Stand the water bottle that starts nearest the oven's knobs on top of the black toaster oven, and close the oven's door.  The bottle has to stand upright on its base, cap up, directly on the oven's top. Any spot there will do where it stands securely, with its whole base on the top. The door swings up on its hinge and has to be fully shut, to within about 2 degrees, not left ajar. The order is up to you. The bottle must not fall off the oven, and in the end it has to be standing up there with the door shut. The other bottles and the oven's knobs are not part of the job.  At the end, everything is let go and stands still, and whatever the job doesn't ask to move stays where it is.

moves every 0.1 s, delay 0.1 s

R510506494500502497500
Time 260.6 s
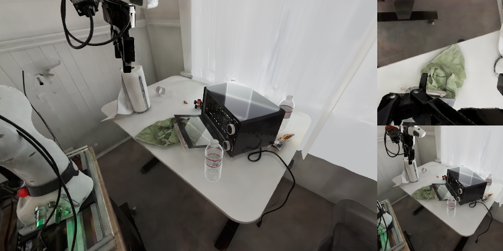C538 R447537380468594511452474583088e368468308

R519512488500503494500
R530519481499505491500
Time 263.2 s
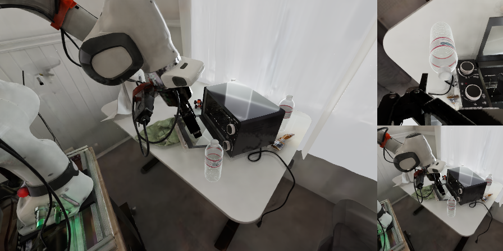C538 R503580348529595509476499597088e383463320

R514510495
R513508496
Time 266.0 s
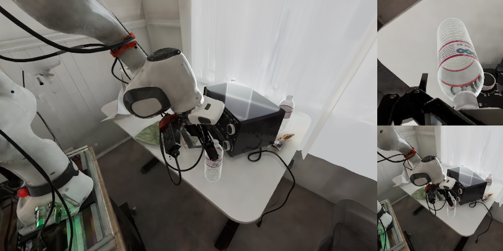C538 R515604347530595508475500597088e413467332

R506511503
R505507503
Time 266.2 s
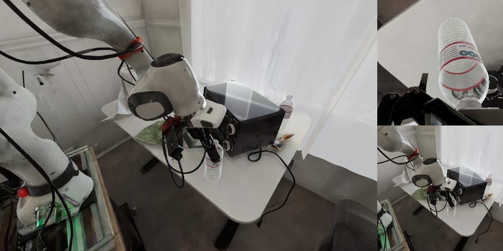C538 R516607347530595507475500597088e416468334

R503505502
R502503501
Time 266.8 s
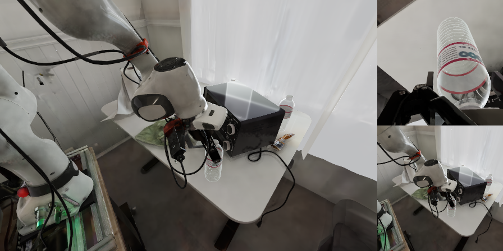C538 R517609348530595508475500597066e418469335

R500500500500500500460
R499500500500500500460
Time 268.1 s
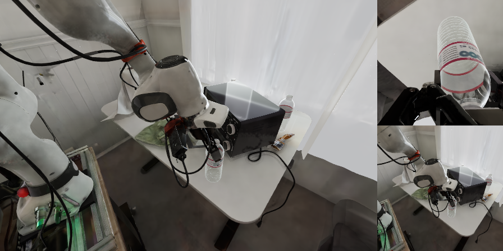C538 R517606348530595506474502596059e416468334

R505440512503501500490
R503451510503501500490
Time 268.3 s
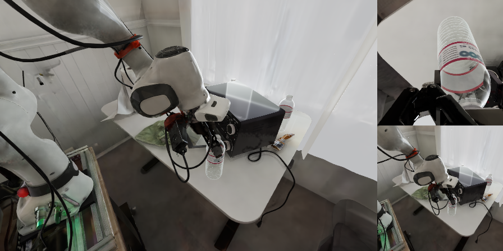C538 R518602348530595506474502596059e414467332

R501464507503502500490
R499477504
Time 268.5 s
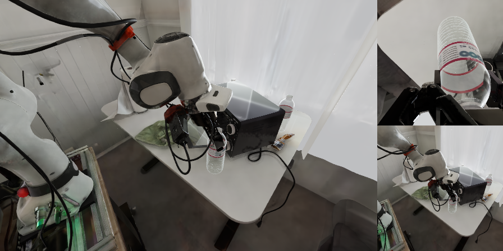C538 R519596350530595507473501596059e410466330

R498485503
R499487503
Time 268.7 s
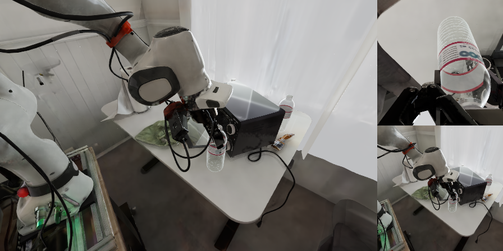C538 R519594350530595507474501597059e409465330

R499487503
R499487503
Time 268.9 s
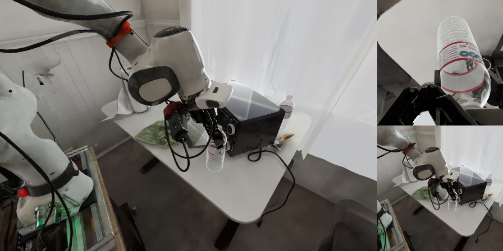C538 R519594350529595507474501597059e408465330

R500488502
R500492501
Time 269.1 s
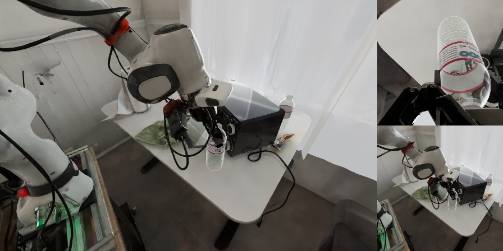C538 R519593350529595508475500597059e407465329

R500496500
hold
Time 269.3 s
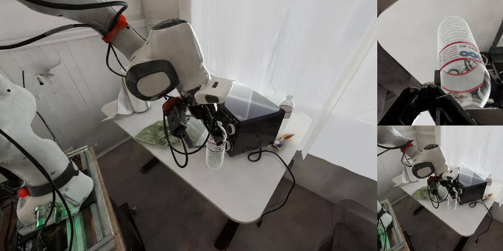C538 R519591351530595508475499597059e406465328

R500503500
R500503500
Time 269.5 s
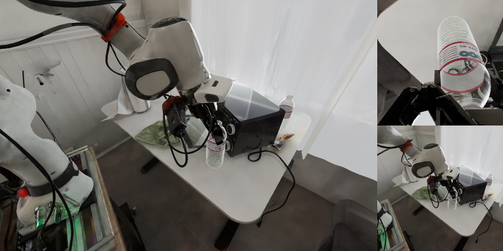C538 R518590350530595508475499597059e406465328

R500503500
R500489500
R500475500499499500490
R501452500
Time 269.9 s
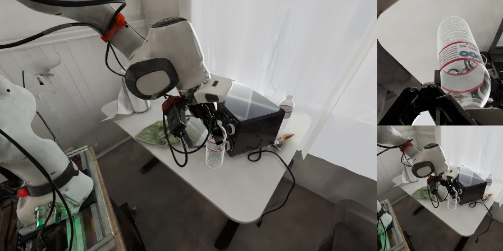C538 R518590351529595508475500597059e405464327

R501432500
R502419501501499499490
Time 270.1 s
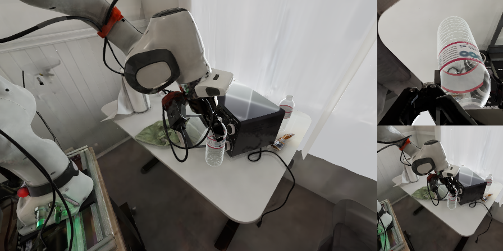C538 R519583351529596507474500597059e401464325

R501414501501498498490
R506418510
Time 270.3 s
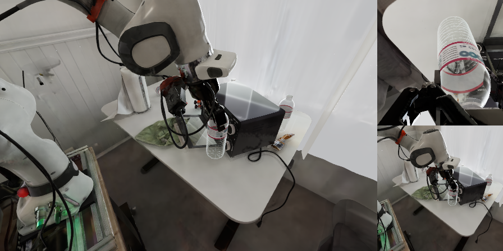C538 R519573351529595508474500597059e396463323

R513425518500498499490
R521445528500497500490
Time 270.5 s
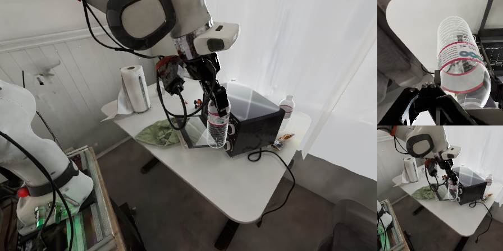C538 R519561352530595509473499596059e391463320

R528463535499496500490
R533477541500496501490
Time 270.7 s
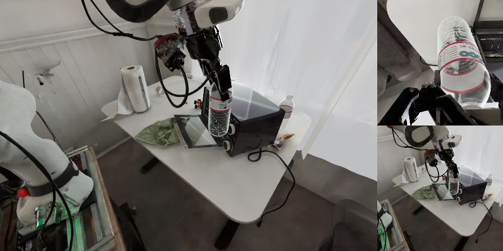C538 R522549355531595509471500596059e389463320

R528491534500497501490
R531499537500497502490
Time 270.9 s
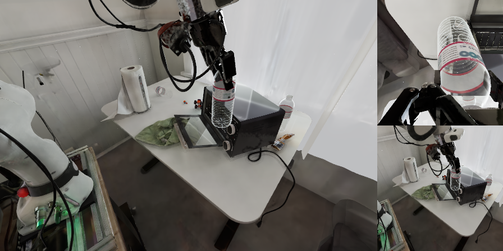C538 R524547359531595509470501595059e391463321

R534503540501497502490
R537503545501497502490
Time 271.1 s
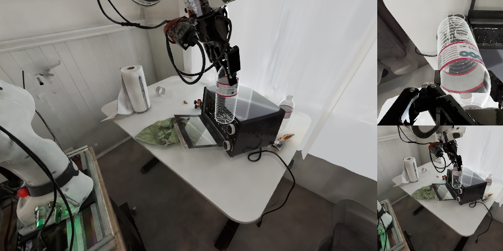C538 R528546363531595509469501595059e395463324

R532502538502498501490
R533503540501497501490
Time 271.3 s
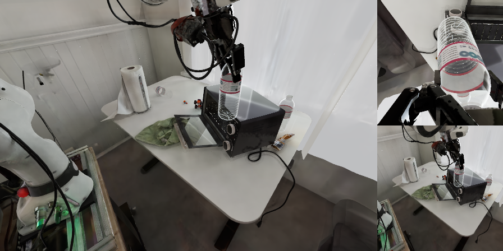C538 R532546369530595509467502595059e400464327

R534503542502497501490
R537503546502497502490
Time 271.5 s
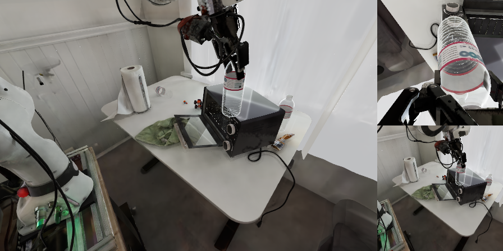C538 R534546371531595509467502594059e402464329

R531503540502498502490
R532504541502497502490
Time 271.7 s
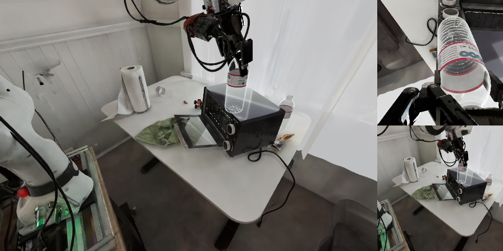C538 R539546377530595509466502594059e407465332

R534505543502497501490
R537505547502496501490
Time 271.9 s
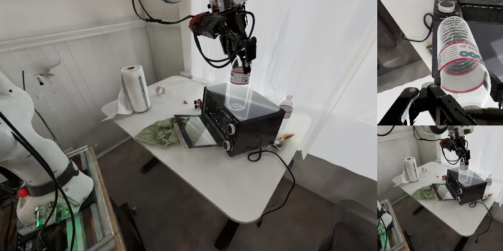C538 R541546380530595509465502594059e410466334

R538508549502496501490
R537512548502496502490
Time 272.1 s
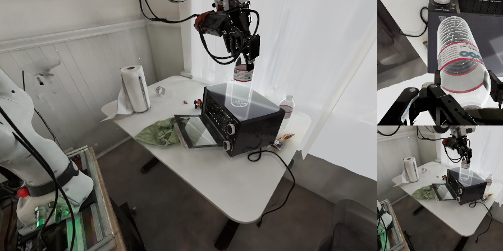C538 R546546387530595510464502593059e415468338

R530513538502496502490
R526518532502497502490
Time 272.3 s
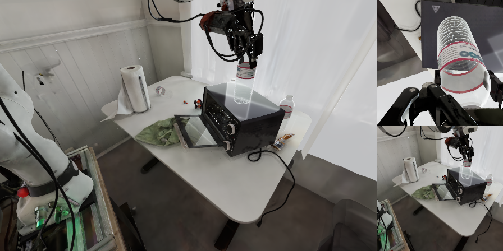C538 R549546391530595510463502593059e418470341

R521520526502498502490
R518520524502498502490
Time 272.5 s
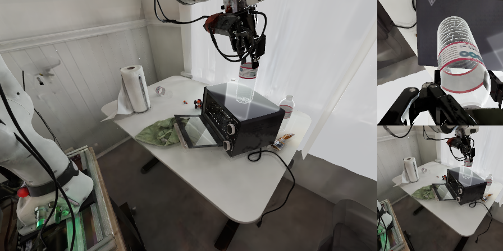C538 R552548394530595510462502593059e422472343

R514516520502498501490
R511516518503498501490
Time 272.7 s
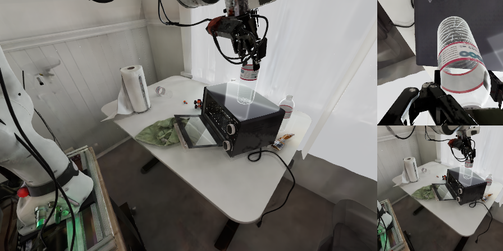C538 R554551395529595509462503592059e424473345

R509516515503498501490
R508516514503498501490
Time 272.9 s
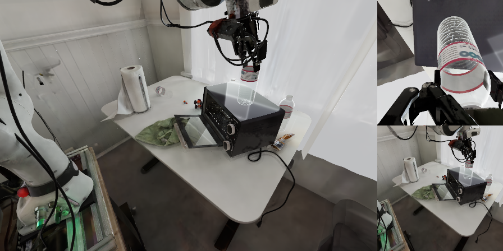C538 R554552396529595509462503592059e425474345

R508516514503498500490
R508516514503498500490
